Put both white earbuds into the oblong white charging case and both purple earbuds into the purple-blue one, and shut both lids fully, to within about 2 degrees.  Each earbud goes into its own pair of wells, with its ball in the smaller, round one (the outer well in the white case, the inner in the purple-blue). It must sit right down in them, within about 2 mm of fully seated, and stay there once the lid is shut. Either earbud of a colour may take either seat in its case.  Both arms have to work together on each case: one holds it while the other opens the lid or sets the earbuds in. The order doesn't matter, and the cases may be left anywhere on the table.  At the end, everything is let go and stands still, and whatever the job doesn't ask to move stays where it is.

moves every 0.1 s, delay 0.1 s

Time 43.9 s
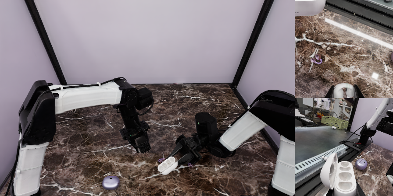C539 R518633325417504444445477580024 L495639340528586458410508458026

L519463471476504482500
L519462471476503481500
L520461472476503480500
L521460473477502480500
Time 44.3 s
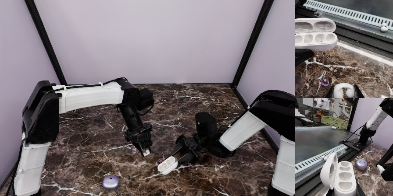C539 R518633326417504445445476580024 L501633333539571441410514458026

L521462473477502480500
L520465474479501481500
L517470478482501484500
L514481480487502488500
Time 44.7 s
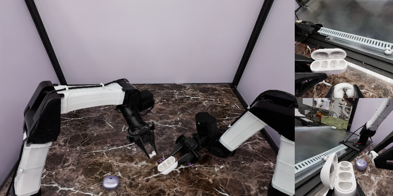C539 R518633326417504445445476580024 L506626328548552429413519454026

L512486484491501491500
L510492486493501494500
L509495488494500496500
L509493490495500496500
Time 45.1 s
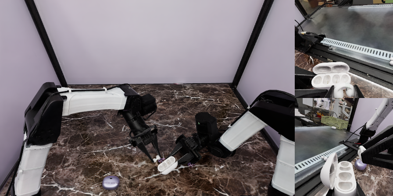C539 R518633326417504445445476580024 L509626324550545426414522454026

L508494491495500496500
L507493491495500497500
L506493492496500497500
L505491493496500498500
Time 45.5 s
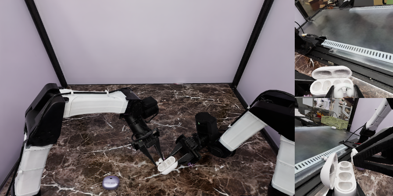C539 R518633326417504445445476580024 L511628322551543426414523454026

L503490494497500498500
L502488495497500498500
L501489495497500499500
L500487495497501499500
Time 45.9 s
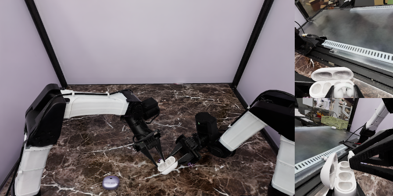C539 R518633326417504445445476580024 L512629322552543426415523453026

L500487495497501498500
L500488496497501499500
L500489497
L500490499
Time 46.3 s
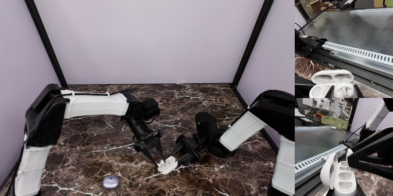C539 R518633326417504445445476580024 L512628321552541425415522453026

L500492500
L500494501
L500497500
hold
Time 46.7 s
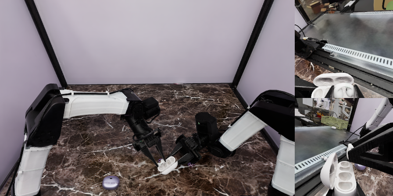C539 R518633326417504445445476580024 L512626321552540424414522453026

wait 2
L502502499
L503505498501502500500
L504507496501503501500
L505509496501503502500
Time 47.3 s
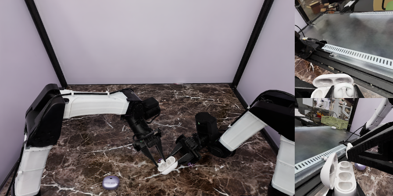C539 R518633326417504445445476580024 L512625320551540424414523454026

L504515499501502503500
L502522501500501504500
L500523503499500505500
L500521503500500504500
